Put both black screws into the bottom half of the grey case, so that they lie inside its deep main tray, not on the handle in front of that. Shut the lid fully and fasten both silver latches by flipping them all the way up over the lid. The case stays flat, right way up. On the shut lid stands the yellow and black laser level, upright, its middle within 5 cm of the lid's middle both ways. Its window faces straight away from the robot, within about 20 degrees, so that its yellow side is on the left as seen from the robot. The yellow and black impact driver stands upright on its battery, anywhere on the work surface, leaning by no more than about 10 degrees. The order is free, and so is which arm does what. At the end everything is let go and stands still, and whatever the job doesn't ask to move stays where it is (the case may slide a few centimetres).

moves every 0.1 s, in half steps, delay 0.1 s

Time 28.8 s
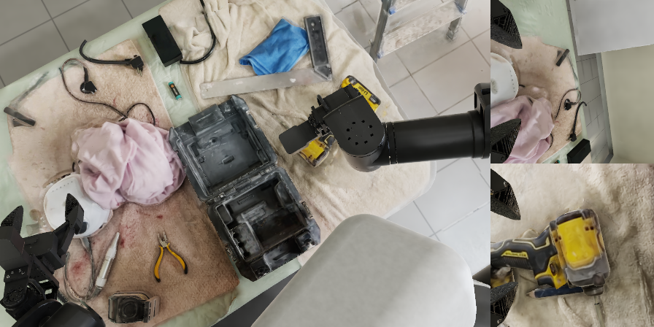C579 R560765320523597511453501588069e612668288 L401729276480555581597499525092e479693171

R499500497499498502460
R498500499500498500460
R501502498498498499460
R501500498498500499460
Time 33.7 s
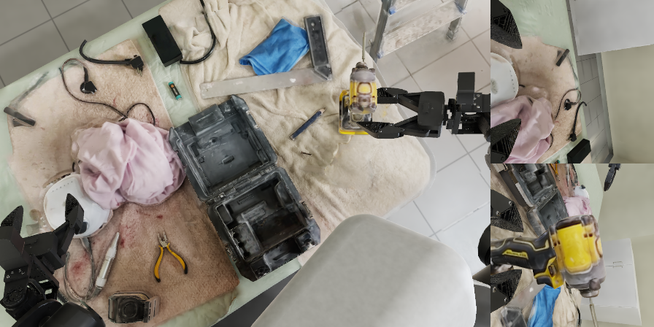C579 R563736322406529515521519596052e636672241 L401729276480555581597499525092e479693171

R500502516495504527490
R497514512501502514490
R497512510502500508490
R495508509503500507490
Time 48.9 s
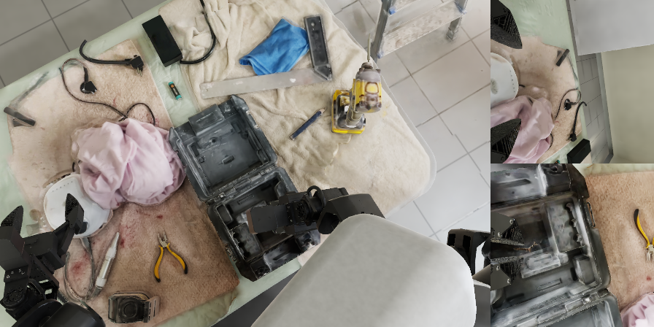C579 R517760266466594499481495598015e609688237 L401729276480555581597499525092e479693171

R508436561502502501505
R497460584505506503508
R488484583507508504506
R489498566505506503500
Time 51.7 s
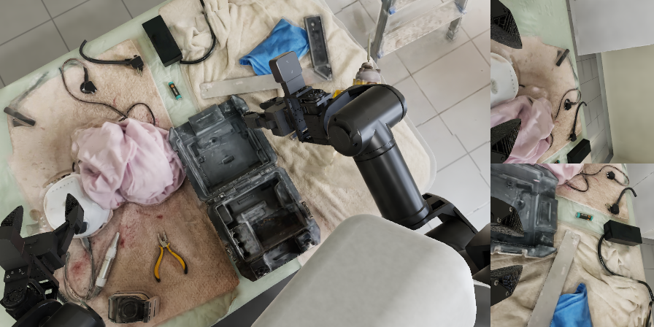C579 R506752328454583532582525552040e581693246 L401729276480555581597499525092e479693171

R500514504491506499500
R502514504491506499500
R500512504490506497500
R499512506490506497500
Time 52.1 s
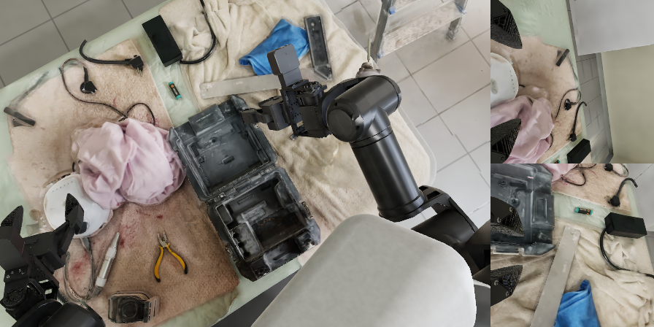C579 R505755329456585529584527547040e579692250 L401729276480555581597499525092e479693171

R498510503493504500500
R502506501
hold
hold
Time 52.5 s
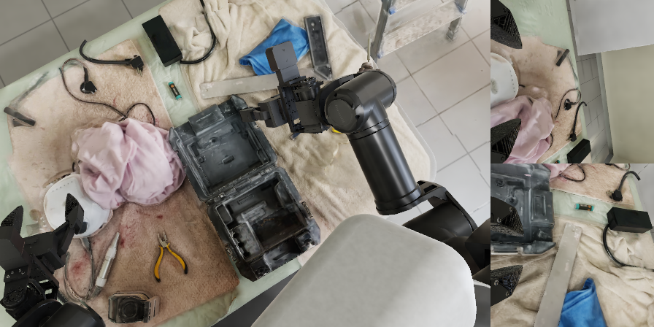C579 R505756330457586527585529545040e578692253 L401729276480555581597499525092e479693171

hold
R495516509
R487532513
R479548516498500499500 Le480494479
R474554517e507490544 Le473492470
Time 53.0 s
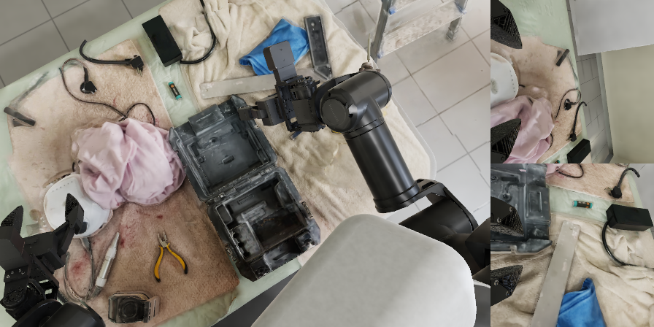C579 R501763333456586527585530544040e578691255 L401729277479555581597499525092e478693170

R483534509498498499460e511494532 L500504496
R504514500499498495460
R500500500501500498469
R499500497500500500478
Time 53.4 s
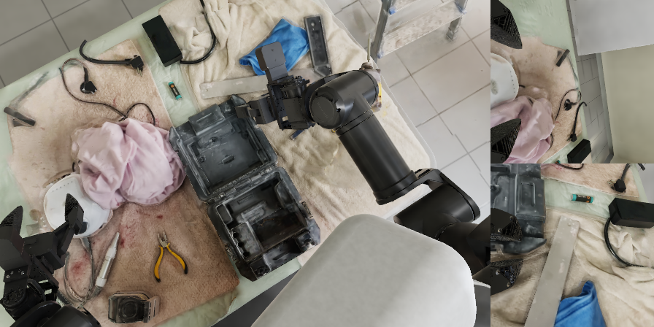C579 R500766334457586527585528544022e578690259 L401729276480555581597499525092e476692168

R499500497500498500478
R499500497500498500478
R497478501514500508490 L505474499495510497500
R496454502526500515490 L512450500490520497500
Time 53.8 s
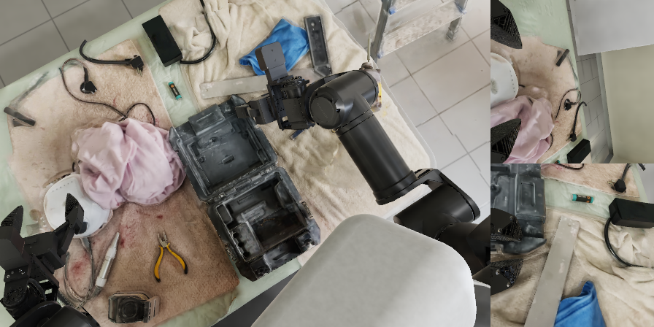C579 R500764334456584530585529545022e581691256 L403729276484558580597497522092e472691167

R499446497532498517490e580508455 L519432504491524499500
R500446496532498517490e587500463 L537442504491526499500
R502448489532498517490 L553456501492528498494e441476479
R504450486532498517490 L560466501493528496494e445474479
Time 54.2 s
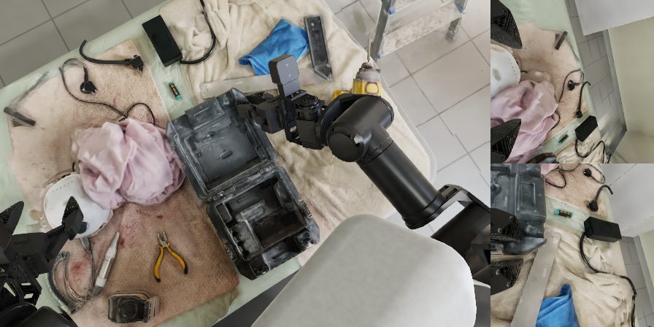C579 R500753334446569548581528552022e595691248 L411718276500563578600496504092e461687164

R507450481532498517490 L565478497493530496492
R508452479530498516490e567484465 L569484497493530496495
R505476484515498509490e546486493 L540492498497516498500
R504476481517498510490 L542492500498516496500
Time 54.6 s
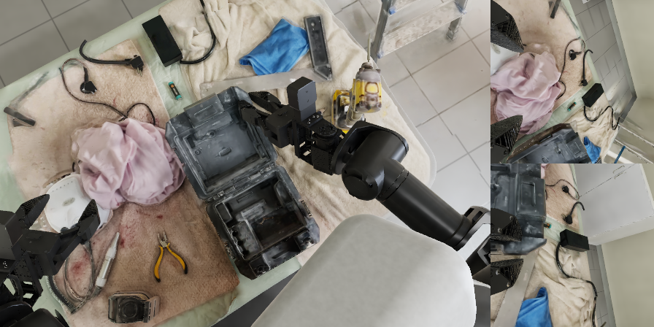C579 R501743332439552560578525557022e606690239 L422715275515566573599492486084e453683160

R506460478529498515490 L562490497497526493500
R508478479516498507490 L540492498499518497500
R509480477515498509490 L539492500501516498495
R511464474526498515490e527488479 L559492498501524494495
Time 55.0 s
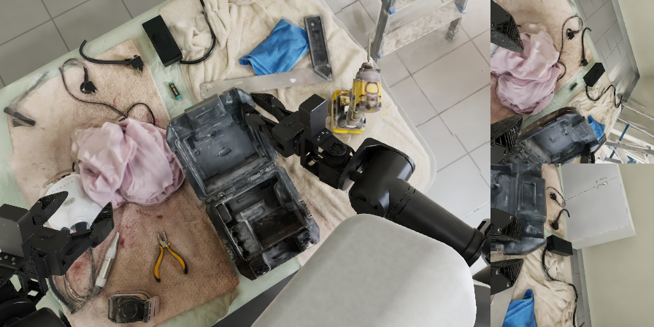C579 R502736329435536566575522562022e611688235 L432713274527566570596489473084e451682159

R508480479517500510490e523490493 L543496498500518496495
R509482477518498509490 L541498497500516496495
R511470469527498514490 L562494497502524492500
R511484478516500507490 L545496499501518494500
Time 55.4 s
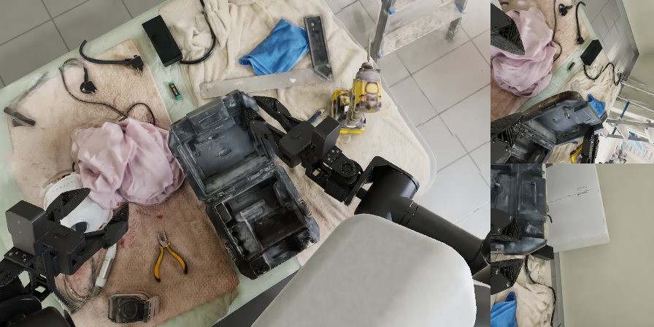C579 R504729325432517571573518566022e614686232 L444712274542564565589485458078e449681159

R510486476515500509490 L541500501501516494500
R515474467527498514490 L560498505504524493500
R518476462529498515490e494502499 L567504509507526492495
R515482467522498513490e492504509 L554508511507520492495
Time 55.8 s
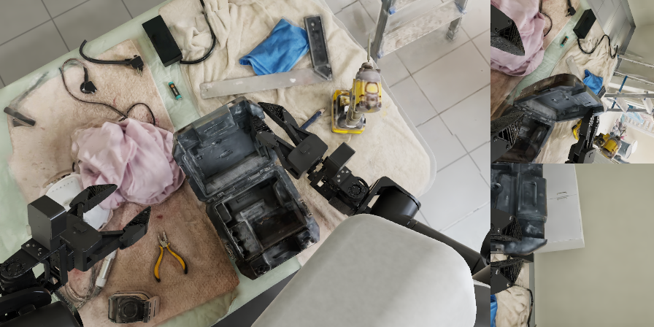C579 R508723319431499572572513569022e612687229 L455712274554560559581482444076e449680159

R509488473518498509490 L542510511504516493500
R507492476515498506490 L534510513504512493500
R506496482512500507490 L526508515503508495500
R505498484509500505490 L520508514502506497500
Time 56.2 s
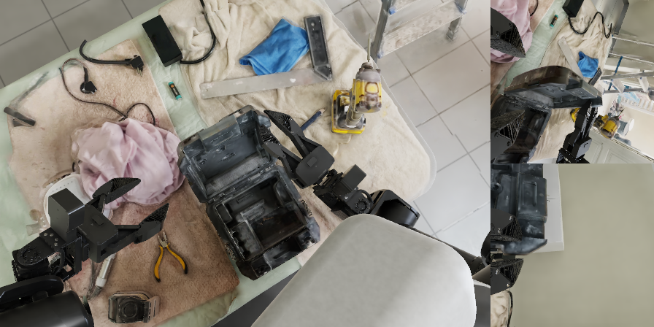C579 R510720315431486571571510570022e610687230 L462714276561556556575480437072e449681161

R503500488508498502490e500502523 L514506511504506498500
R502500489506498501490e504502528 L511506509
R499500490506498501490 L509504508501502498500
R502500489 L510502511501504498500
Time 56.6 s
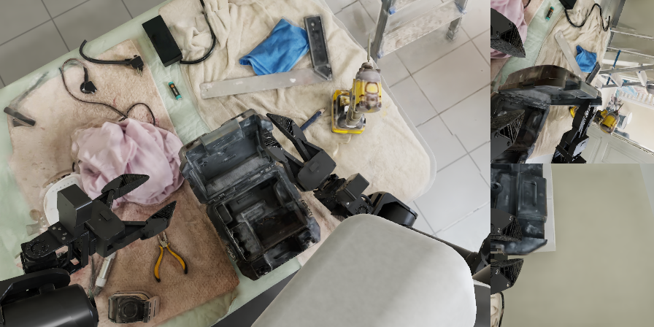C579 R511719313431481570570508571022e609688232 L465716278564554554573480435072e449682163

R503500490504498500490 L508502510
R503500490506498501490e497502517 L509504508503504499500
R501502494e498502520 L506502506
R498502496 L502500504
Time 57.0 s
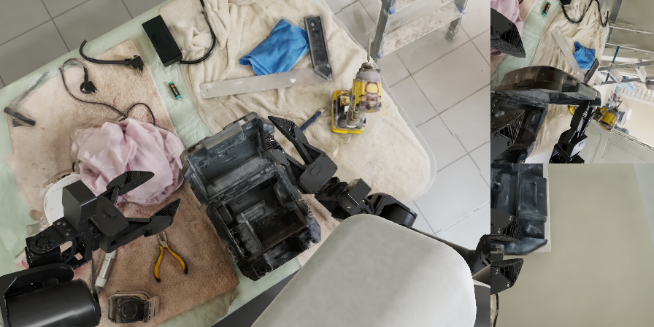C579 R511719312432478569570507571021e608689234 L467717279566553553571480433072e449682164

L500498504
hold
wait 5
L518514517500498500495
L536528533499496502495
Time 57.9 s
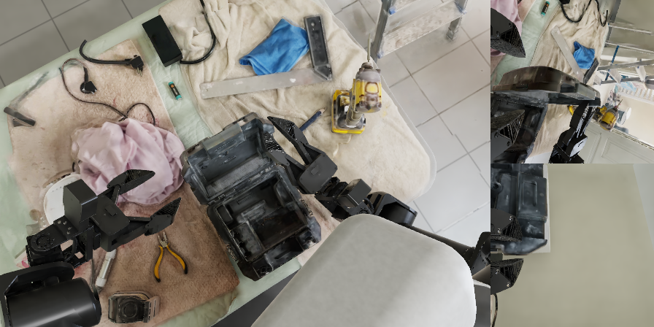C579 R511719312431478569570507571021e609689235 L467717281565554554572481433072e450683166

L552532538500498500493
L553532541500498500495
L535522528
Re502500515 L529518522
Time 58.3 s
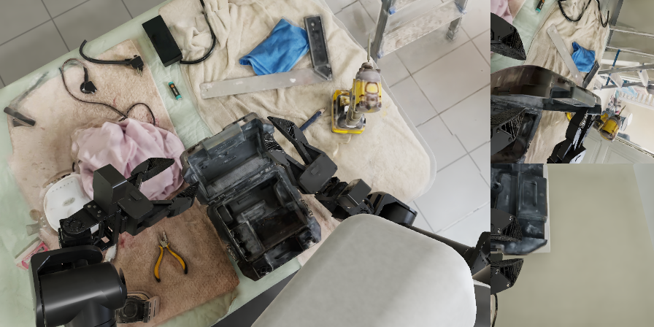C579 R511719312431478569570507571021e609689235 L477723288564554555573481434065e454686171

Re504500516 L525522524
R498502499500500500523 L523512516
R500502500499500502523 L509504505
R502500501499500502520
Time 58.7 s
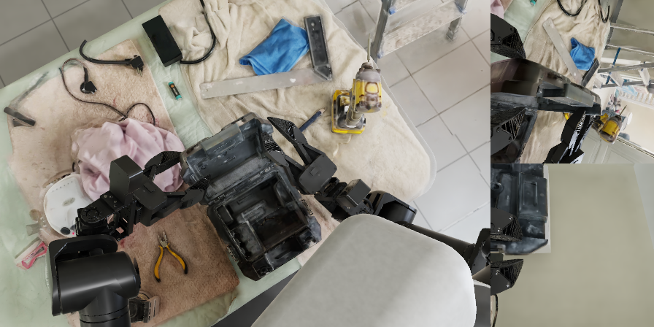C579 R511720311430479569569506572035e609689236 L480726291564554555573481435065e456687173

R504492505501502503509
R502492504
R499494502
hold
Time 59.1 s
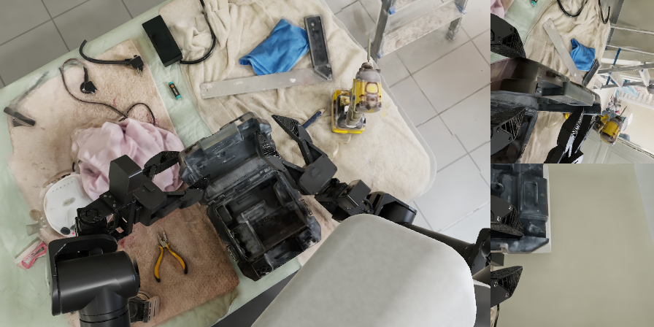C579 R511719311431478569569507572043e609689236 L480726291563554555573481435065e456687174

hold
R523506481
R546514462
R543522463
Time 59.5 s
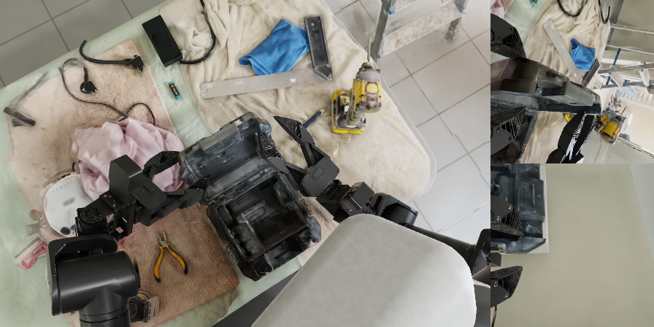C579 R515719307431476569569507572043e611688236 L480726291563554555573481435065e456687174

R549518480
R563512488
R573518490
R545514492
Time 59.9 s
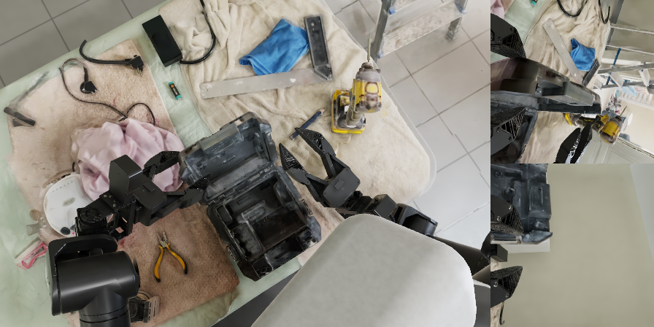C579 R528722304432477569570507571043e617685234 L480726291563554555573481435065e456687174

R522516490497496486500
R514516485494494475500
R521520484491492472500 L509496485504502505500
R518516481492490474500 L516494470508504507500
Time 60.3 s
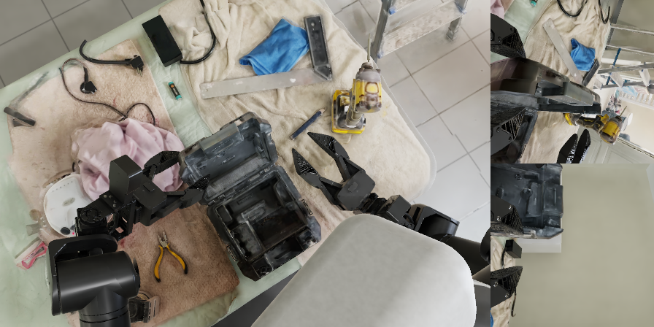C579 R531726302426492566567500575043e628678234 L481725290563554556573484433065e456687170

R518518481493490473500 L521496457508506510500
R518518481493490473500 L523500449509508512500
R518518481495488474500 L529504440511506513494
R517518482495486474500 L530512434510504515494
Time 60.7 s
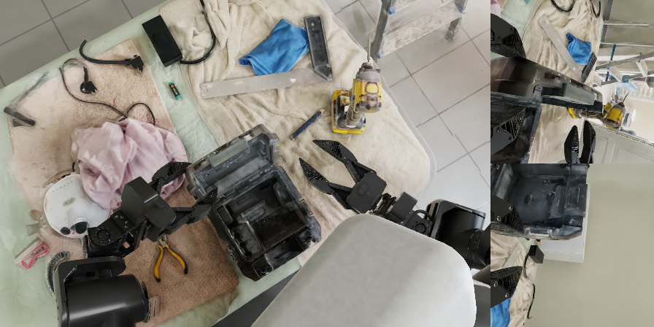C579 R534730298421509560559491580043e640668238 L485724281560555558571497430063e460685158

R517518482494486475500 L528526430503490511509
R517518482493484477500 L523536434496476507511
R518520481493482477500 L520546435492472505516
R517518482495482476500 L516550438493472503511
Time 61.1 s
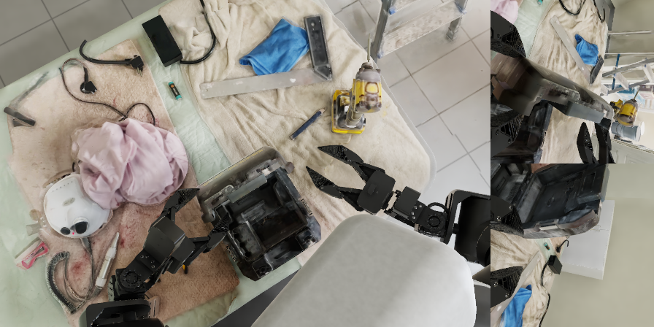C579 R538734295417526550548485587043e647659245 L489731269547559566581501442074e467681143

R510512487498488485500 L510534459496484500506
R510512487497488486500 L509536461496484500507
R515520486494484483500e514466527 L504544458496478502505
R511512493498488487500e509476517 L512536461494486499500
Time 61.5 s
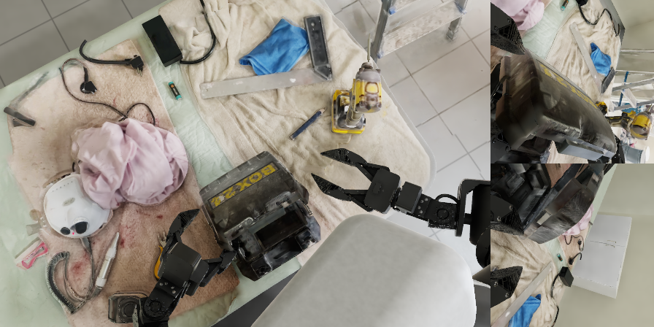C579 R540736292416535541538484591043e650652250 L490738262538560570588501452081e475678135

R512514491498486487500 L511542467496492500500
R516522481494480483500 L507554469499492502500
R518522485495478481500 L513570463496494500500
R516522481494476483500 L514568469
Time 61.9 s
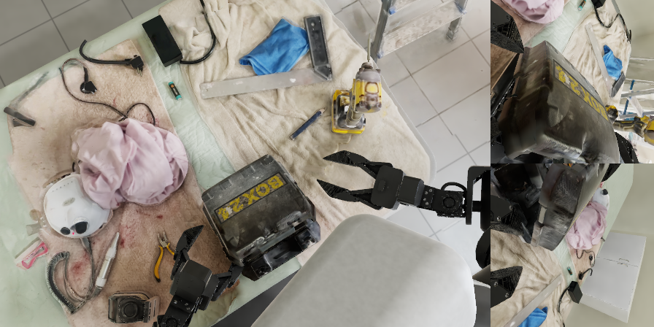C579 R542740289415546527522484596043e651646258 L492749255535561571590500456083e480675131

R515524483495474485500 L508558479
R515524486495474485500 L502552480
R516526489495474485500 L490534482
R514528488497474486500 L481520482
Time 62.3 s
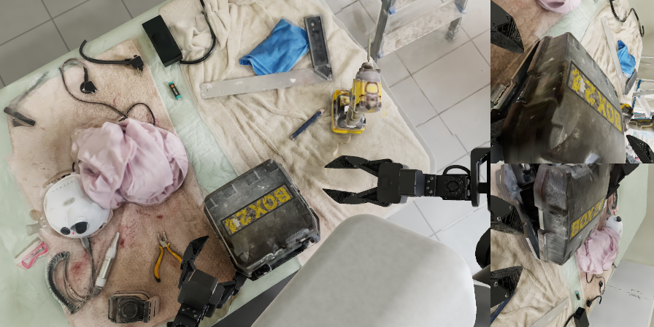C579 R545744284416554508501487599043e650643264 L492757252535561571590499456083e480675130

R513530489495474488500 L476510481
R512530488494474490500 L480510479
R507530492495474492500 L482506483
R503530490494474494500 L483504481
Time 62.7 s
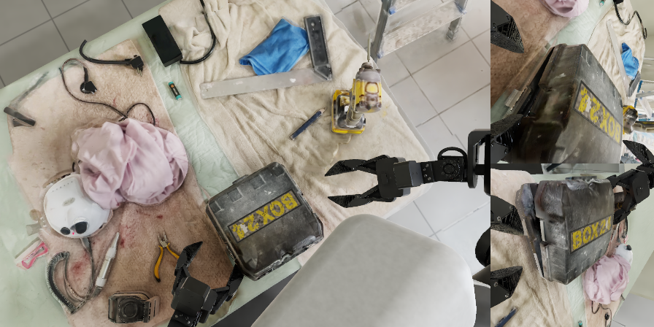C579 R546749281420559490482491598043e649645266 L489759249535561571590500457083e479673129

R499528495495474497500 L483500481
R496526495494474499500 L484498479
R493526496494478499500 L488470481
R489524498496480500500 L493444484
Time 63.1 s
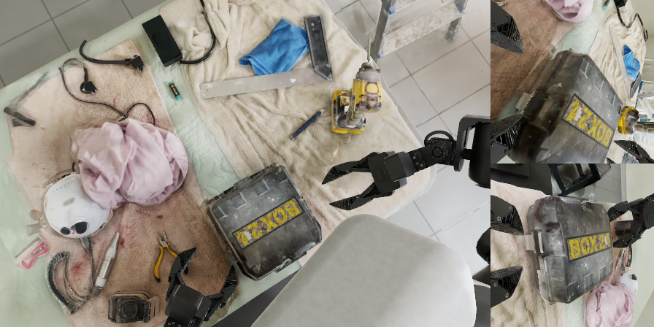C579 R546755278425560472464497593043e645653266 L486756245534562571590499457083e478671127

R489520498497484501500 L497446489
R490516501499490502500 L499456490
R494514499497492501500 L500462493
R495512497497494501500 L500466496
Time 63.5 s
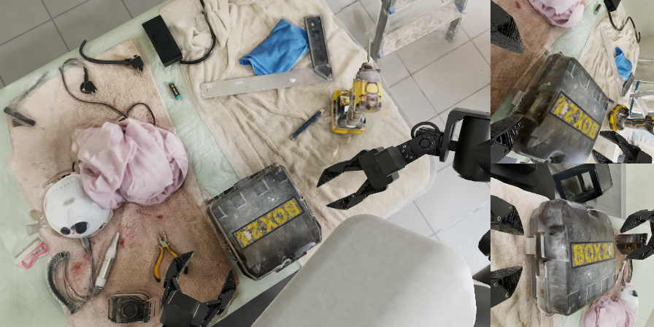C579 R545758277427558464455499589043e640660266 L486746244535561571590500457083e478666122

R496510500499496502500 L500474496
R497508498499496502500 L500478496
R497508498 L499484497
R496506500498498499500 L499488497e509496496
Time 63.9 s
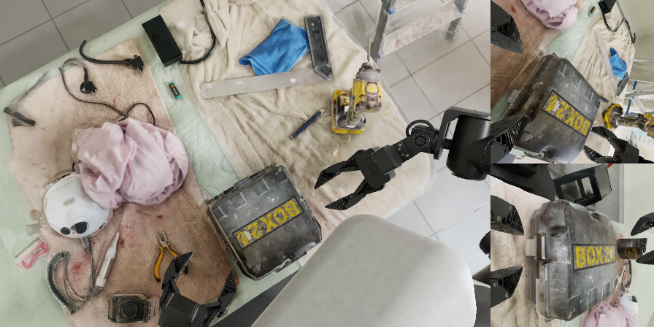C579 R544760277428557462453499588043e638663266 L486741244534561571590500457083e479664121

R498506499 L499490495e509496496
R497506501500498500500 L498490496
R499506497500496500500 L498490496
R499504497 L499490497
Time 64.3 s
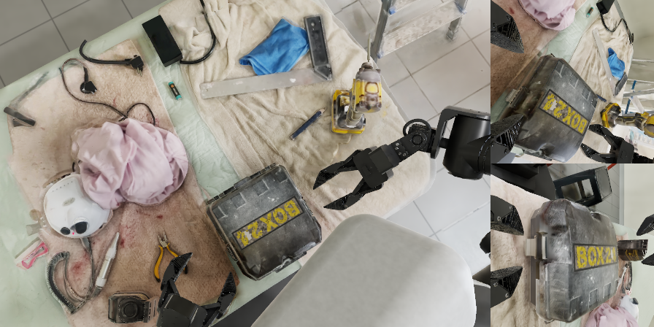C579 R543760276429557459450500587043e637664266 L486738244535561571590500456083e479663120

L499494497
hold
hold
hold
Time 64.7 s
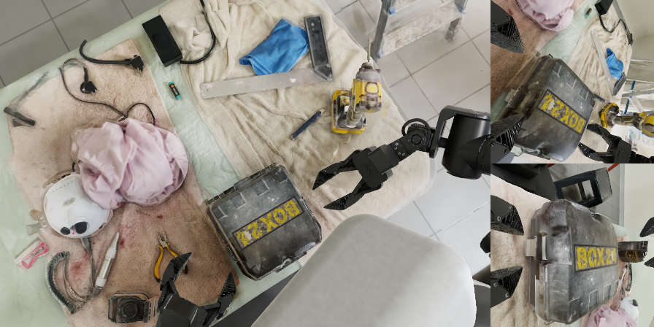C579 R543761276429557459450500587043e637665266 L486737243535563570590500456083e477662119

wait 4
L491476495497510510500
L480450490491520518500
L457450486491526523500
L442466480491528523500
L455484485494516518500
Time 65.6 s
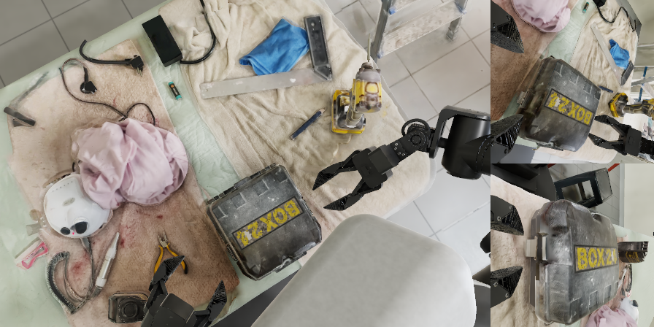C579 R543761276429557459450500587043e637665266 L480730239537571559581506442083e469659119

L453492486495516516500
L445500474491524515500
L452500483492518514500
L451500485495518513505
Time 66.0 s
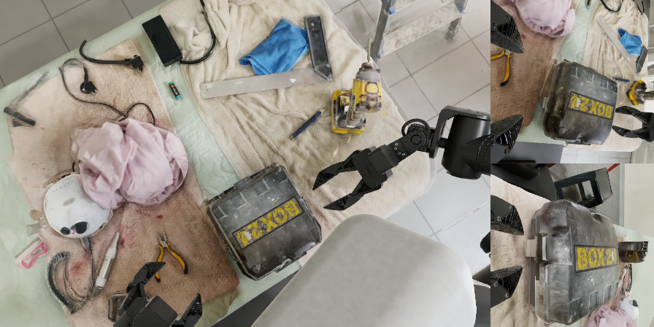C579 R543761276429557459450500587043e637665266 L471729235537578551572511432083e458655120

L442500477492526514505
L450502482493518512500
L452500483493518512500
L444500473490526513500
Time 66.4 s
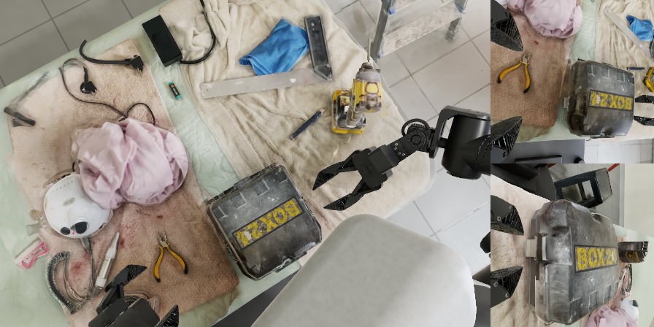C579 R543761276429557459450500587043e637665266 L462729231538583541560512421088e450651122

L450500482494518510500
L450502482495520509500
L445502472490528508500
L450502482492518509500
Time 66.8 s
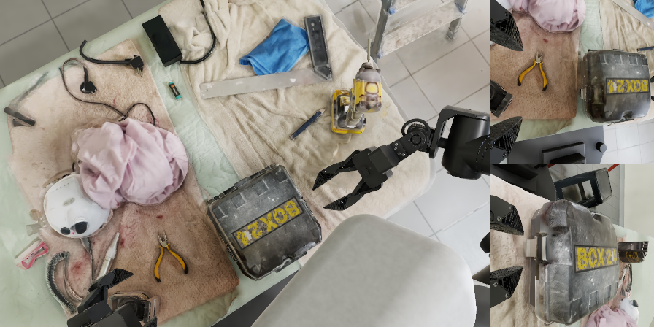C579 R543761276429557459450500587043e637665266 L451730225538588528543510410088e442646126

L451500485495518509500
L443500475490528508500
L449500484493520508500
L456502488494518506500
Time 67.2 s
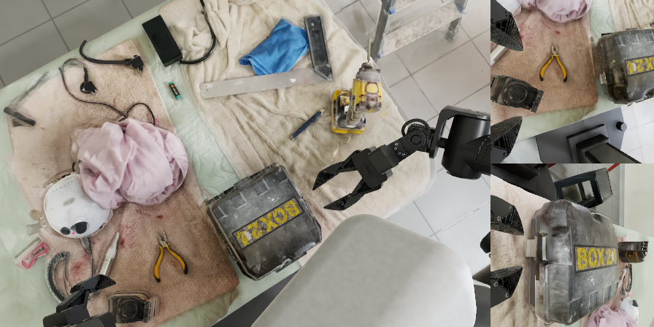C579 R543761276429557459450500587043e637665266 L442730222537591519529508405088e435642129

L457506482493520503500
L454506484493520503500e471488525
L471504490496512502500
L484514495496510502505
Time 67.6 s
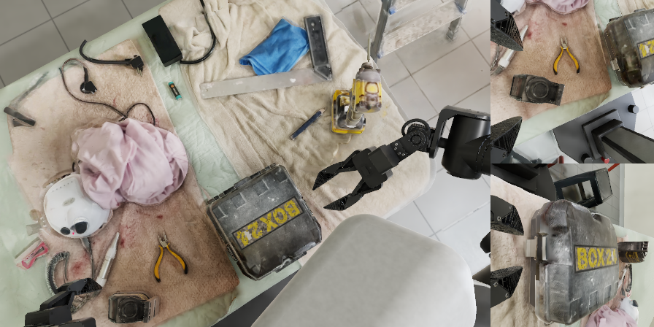C579 R543761276429557459450500587043e637665266 L435731218538592511517504402088e430639134

L491522495496512502505
L491520495496512502500
L493516496497510501500
L495516497497508501500
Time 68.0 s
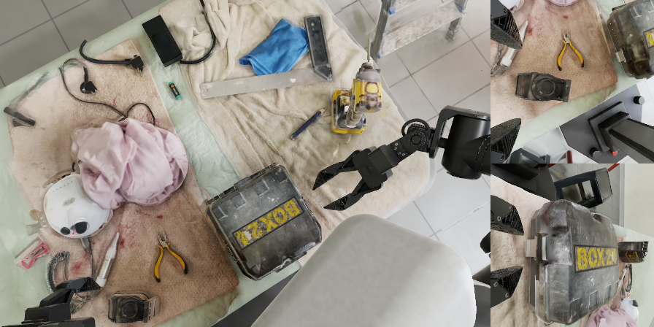C579 R543761276429557459450500587043e637665266 L434734217538593506510502400092e426636138

L495516497497508501500
L495514497497508501500
L493514496496508500500
L498508496
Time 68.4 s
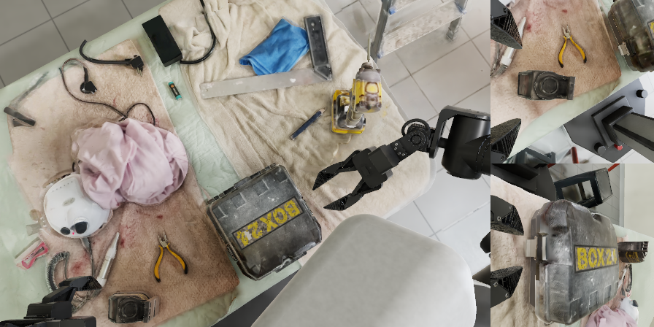C579 R543761276429557459450500587043e637665266 L434737218538592503505501400092e422633143

L495504492e497494505
hold
hold
hold
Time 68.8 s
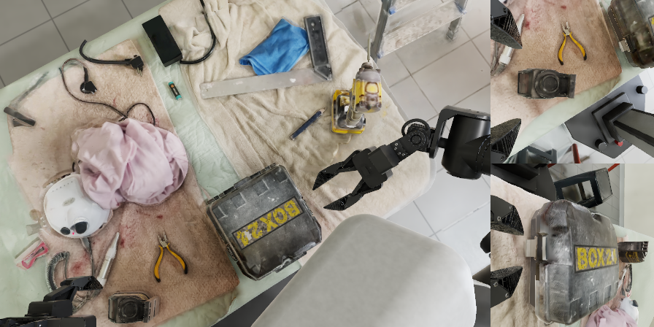C579 R543761276429557459450500587043e637665266 L433738217538593501504500400092e420632146

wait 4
L512526500500504500500
L525554501500510500500
L530554501501510498500e535592488
L533552511
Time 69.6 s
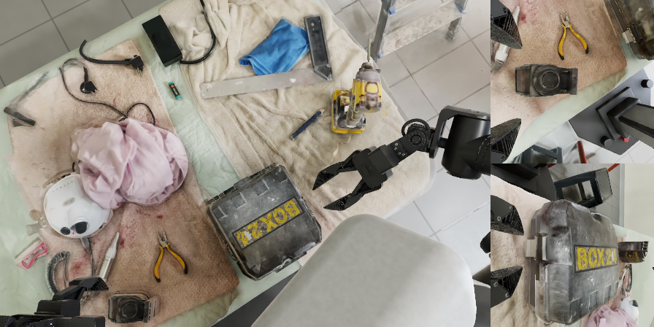C579 R543761276429557459450500587043e637665266 L437747216537593499498500400092e424642145

L525558508
L531562502
L523544500
L511518502500498500460
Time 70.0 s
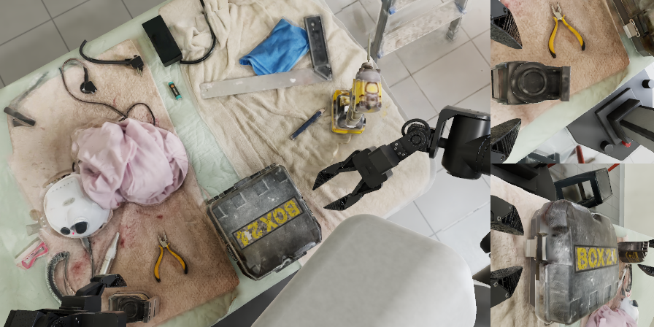C579 R543761276429557459450500587043e637665266 L441757216538593499498500400092e428651145

L501504503500500500460
L501500503500500500460
L500500500500500500460
L500500500500500500460
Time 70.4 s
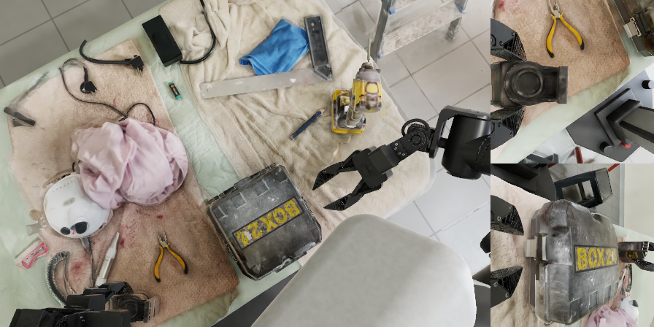C579 R543761276429557459450500587043e637665266 L441757217538593499498500400057e429653145

L500500500500500500460
L500500500500500500460
L500482500
L500464500
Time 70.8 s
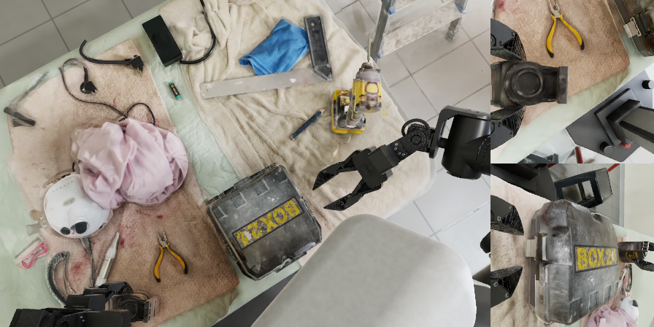C579 R543761276429557459450500587043e637665266 L442757216538593499498499400057e428651145

L498444503
L496434502
L499458502
L499484502
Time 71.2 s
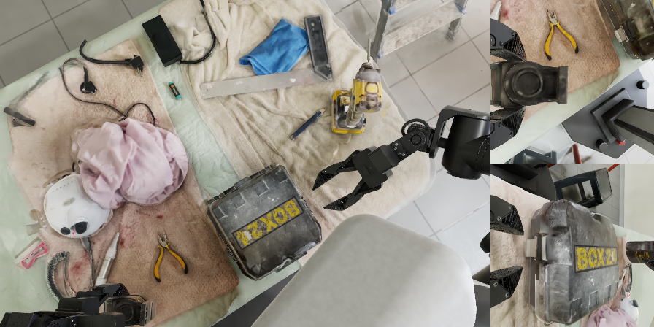C579 R543761276429557459450500587043e637665266 L441746217537593499498500400057e425644144

hold
L499496502
L498496503
L500496504
L500498504
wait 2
